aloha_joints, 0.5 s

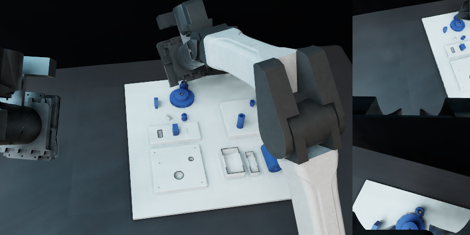R joints 14 128 104 -23 -1 -1, 546 -110 67, 65 18 -73, 26 -96 0, 55. L joints -16 73 67 -46 0 0, 297 169 178, 59 -16 -79, -26 -97 0, 30. Camera -112 -3 708, 64 -9 -76, -15 -99 -2
[-0.272, 1.276, 1.170, -0.803, 0.000, -0.002, 0.40, 0.251, 2.235, 1.815, -0.408, -0.010, -0.014, 0.74]

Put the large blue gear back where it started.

[-0.272, 1.276, 1.170, -0.803, 0.000, -0.002, 0.40, 0.260, 2.284, 1.774, -0.367, 0.005, -0.004, 0.74]
